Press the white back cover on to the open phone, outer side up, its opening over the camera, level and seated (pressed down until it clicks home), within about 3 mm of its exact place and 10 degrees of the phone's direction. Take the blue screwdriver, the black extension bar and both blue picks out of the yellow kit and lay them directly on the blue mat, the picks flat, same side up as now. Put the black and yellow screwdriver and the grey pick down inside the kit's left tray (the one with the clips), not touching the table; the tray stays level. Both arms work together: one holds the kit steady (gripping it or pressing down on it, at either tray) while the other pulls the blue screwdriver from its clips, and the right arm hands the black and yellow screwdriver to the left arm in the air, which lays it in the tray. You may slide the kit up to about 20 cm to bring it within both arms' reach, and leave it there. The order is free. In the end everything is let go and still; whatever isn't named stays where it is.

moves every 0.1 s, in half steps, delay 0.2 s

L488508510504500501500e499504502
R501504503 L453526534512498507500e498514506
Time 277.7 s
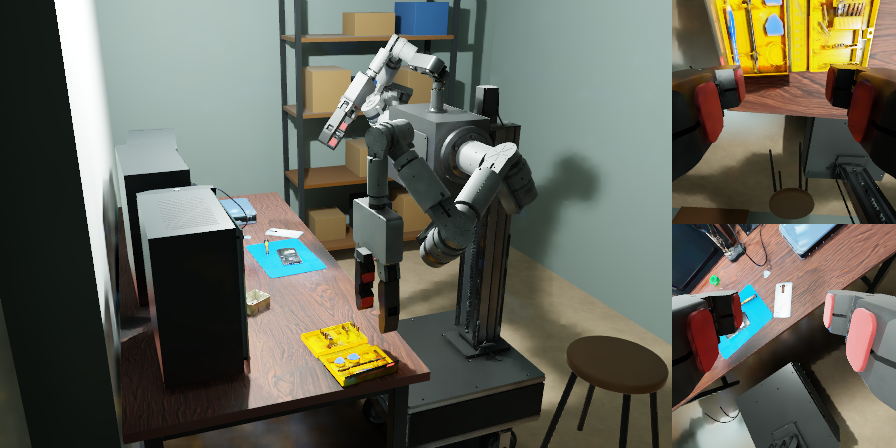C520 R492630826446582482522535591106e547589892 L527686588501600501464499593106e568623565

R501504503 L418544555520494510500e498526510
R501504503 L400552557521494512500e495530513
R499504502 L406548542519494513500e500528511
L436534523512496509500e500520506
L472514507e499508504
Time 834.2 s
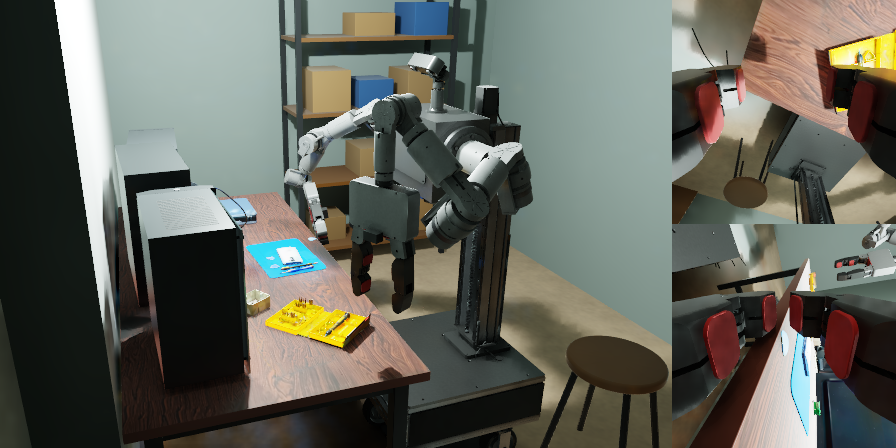C520 R488713788518521404485404476022e486632862 L529671582500600501432499573106e573606559

hold
hold
R500500500500500500517
hold
hold
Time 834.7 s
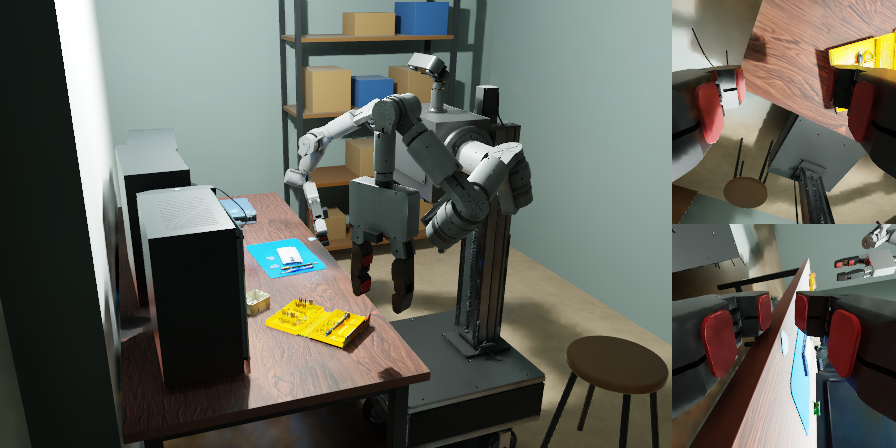C520 R488713788518521404485404476038e486632862 L529671582500600501432499573106e573606559

R500500500500500500509
R500500500500500500516
hold
hold
R500500500500500500517
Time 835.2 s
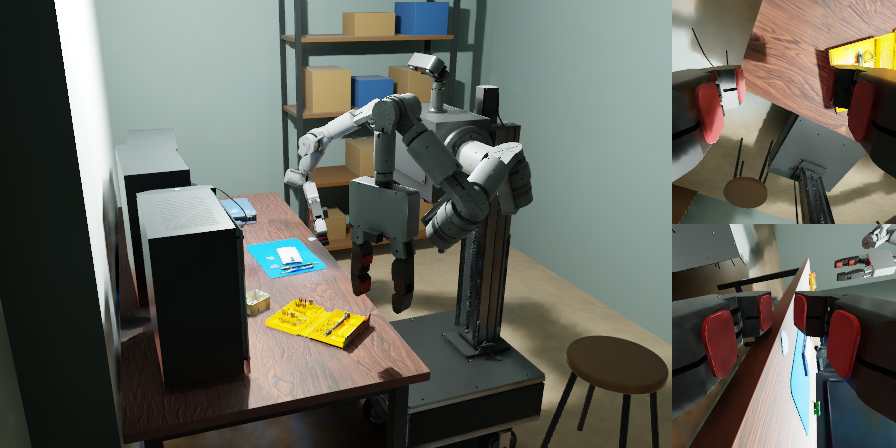C520 R488713788518521404485404476022e486632862 L529671582500600501432499573106e573606559

hold
hold
R500500500500500500514
R500500500500500500508
hold
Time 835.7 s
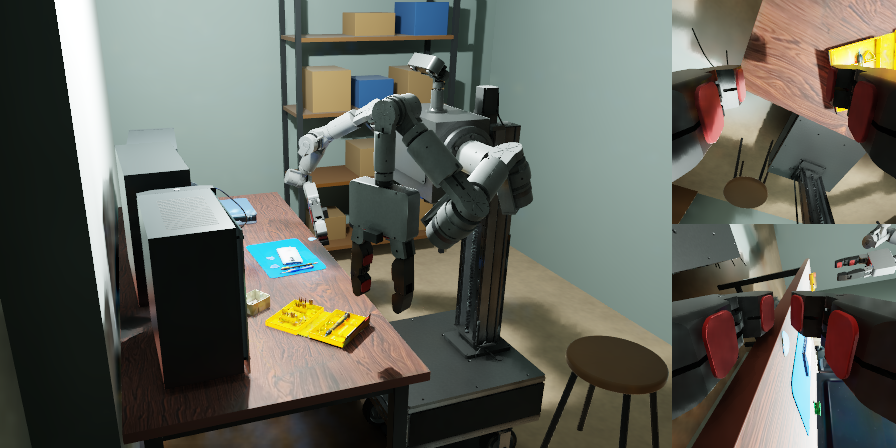C520 R488713788518521404485404476034e486632863 L529671582500600501432499573106e573606559

R500500500500500500506
R502500501500500500514
hold
hold
R500500500500500500515
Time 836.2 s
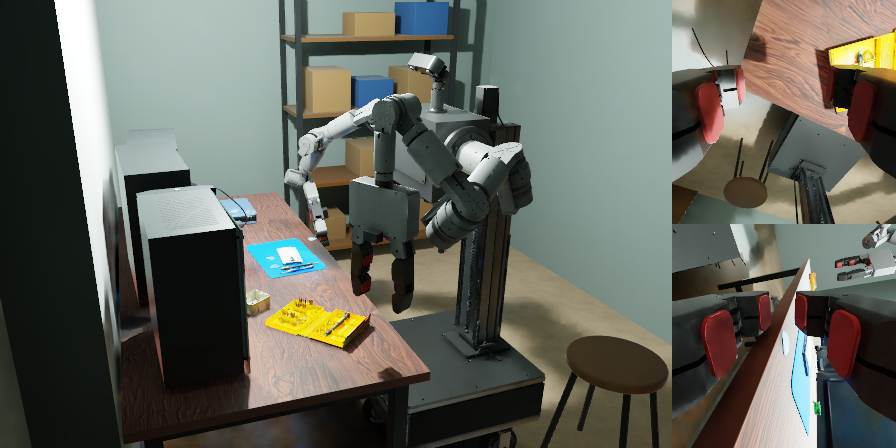C520 R488713788518521404485404476027e486632863 L529671582500600501432499573106e573606559

R500500500500500500506
hold
R500500500498500499508
R500500500500500500516
hold
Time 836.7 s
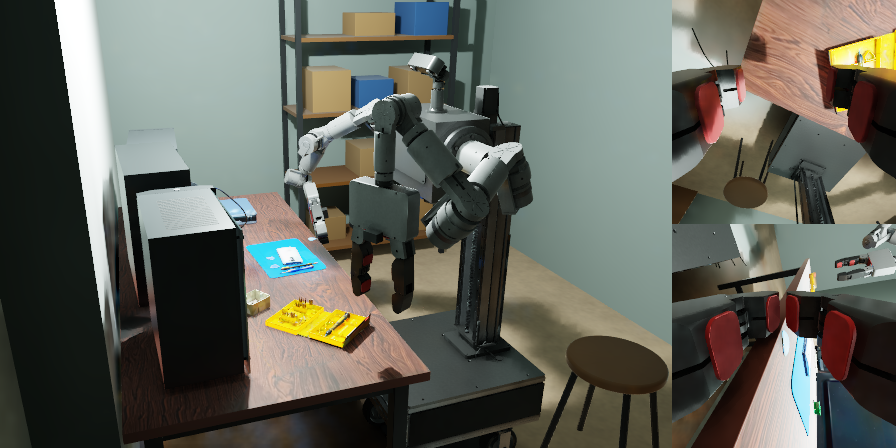C520 R488713788518521404486404476029e486632863 L529671582500600501432499573106e573606559

hold
R500500500500500500515
R500500500500500500505
hold
R500500500500500500507
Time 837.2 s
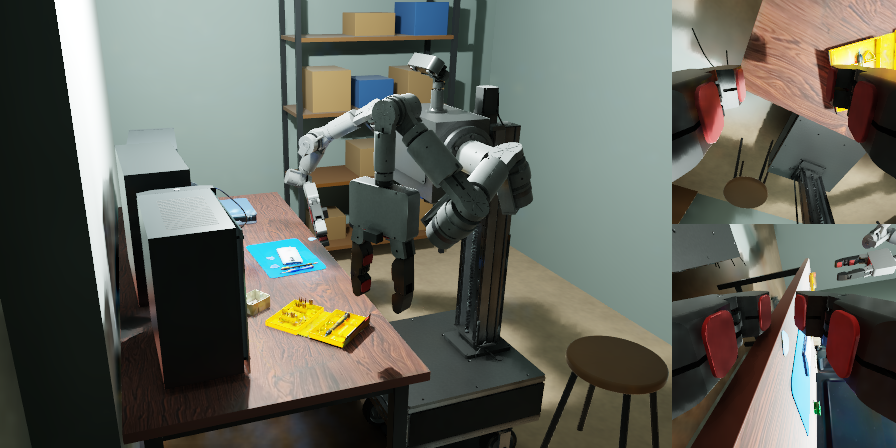C520 R488713788518521404485404476032e486632863 L529671582500600501432499573106e573606559

R500500500500500500517
R504498501500500500540
R507496503500500500540
R511488504500500500540
R515480506500500500540
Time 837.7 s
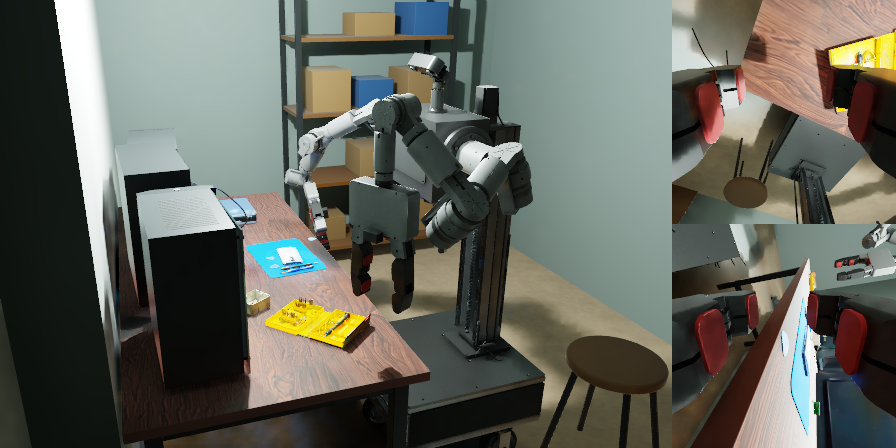C520 R488713788517521404486404477069e486631863 L529671582500600501432499573106e573606559

R511470506500500500510
R509464505
R506468502
R502472501
R499484502
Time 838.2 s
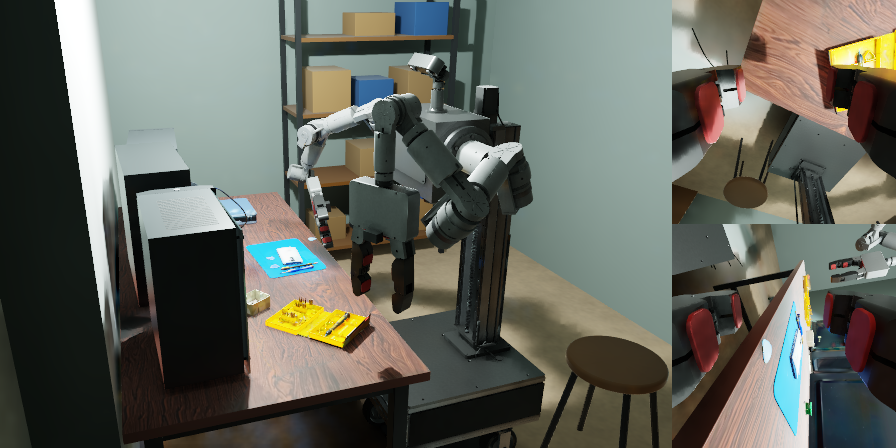C520 R490706788517520404485404477106e485623866 L529671582500600501432499573106e573606559

hold
hold
hold
R500500500501500496500e500502500
R501500498502504490500e500502500
R503498497501508479500e502506501
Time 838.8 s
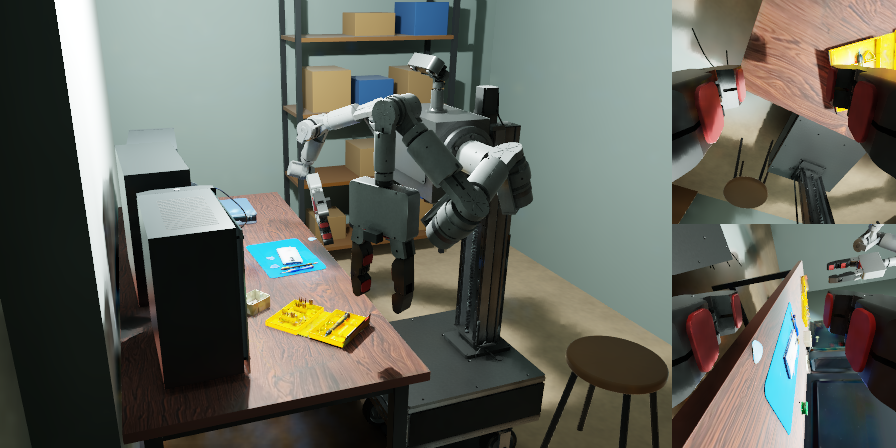C520 R490703789517520404486404477106e484619867 L529671582500600501432499573106e573606559

R503498497502510467500e504506501
R504496495503514458500e503504503
R506496496505516453500e503500503
R506496496505518446500e503500503
R504498495505520442500e505504504
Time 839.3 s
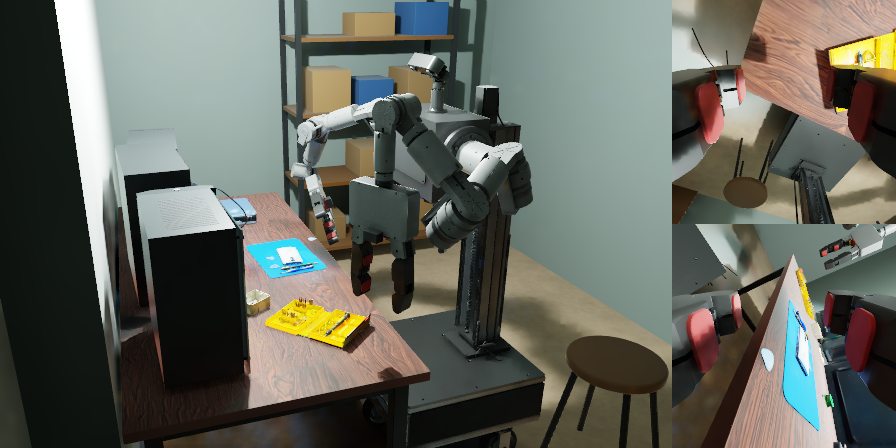C520 R491702788514518403458412478106e485620867 L529671582500600501432499573106e573606559

R503498497504520437500e505504504
R503498499502520437500e505504504
R503500499502522437500e505504504
R502500501502522437500e505502504
R502500501501520439500e505500504
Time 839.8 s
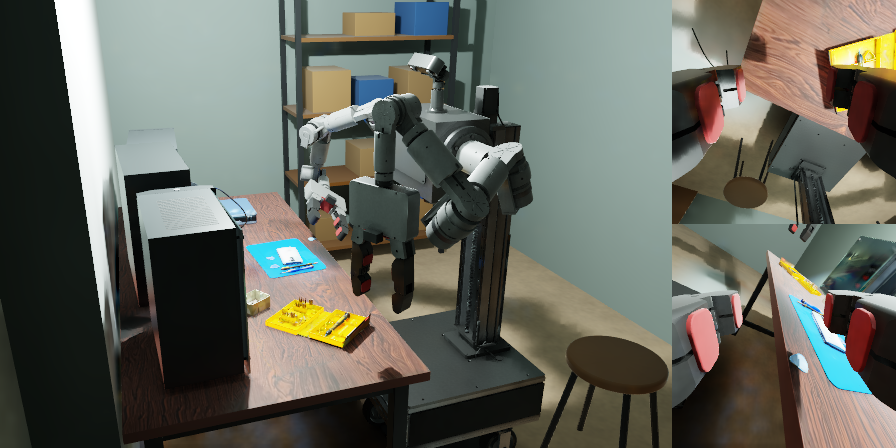C520 R493702787506517402418445485106e486621868 L529671582500600501432499573106e573606559

R499502502501518445500e503500503
R499504502501516451500e503502503
R499504502500516455500e503502503
R499502502499514463500e503502503
R499502502500510472500e501502503
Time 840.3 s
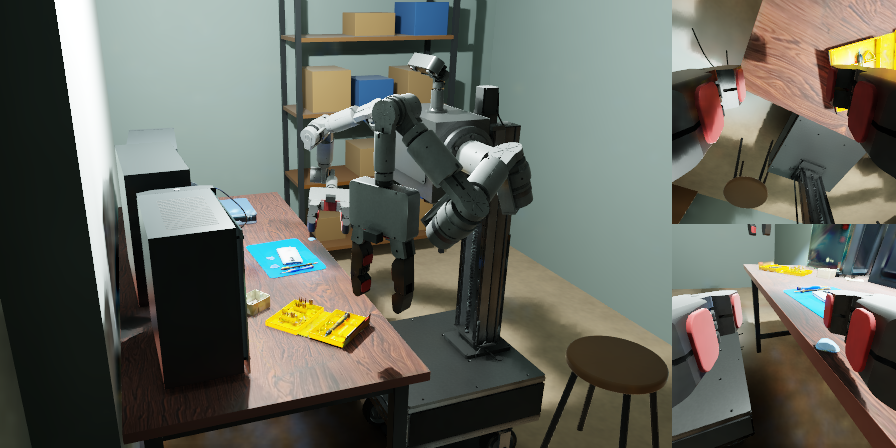C520 R493702787497517401400499503106e487622869 L529671582500600501432499573106e573606559

R499502502499504485500e500500500
Re500500500
hold
hold
hold
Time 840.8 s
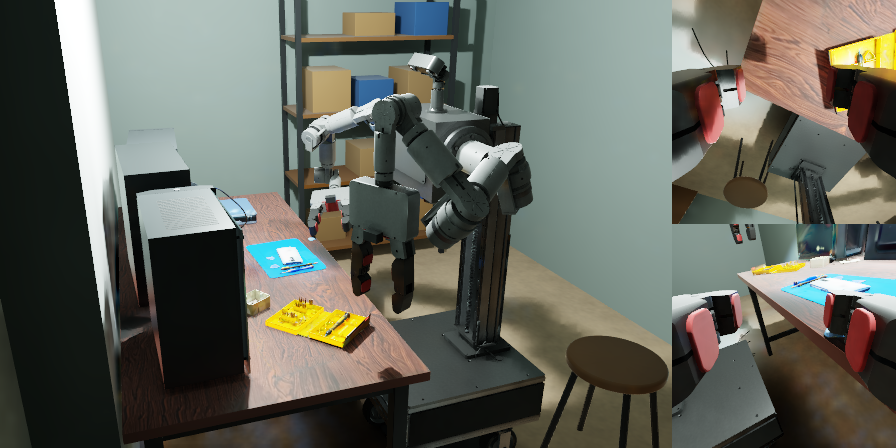C520 R493703788494517402402516509106e488622870 L529671582500600501432499573106e573606559

hold
R500502500
R500504500
R500504500
R500504500
R501504498
R500506500
R500504500
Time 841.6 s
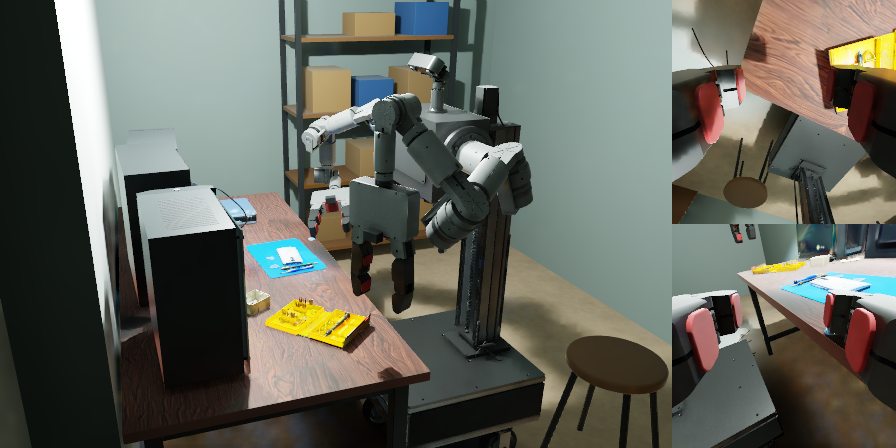C520 R494704788494518402402517509106e488623870 L529671582500600501432499573106e573606559

R500504500
R500506500
R500506500
R500504500
R500504500
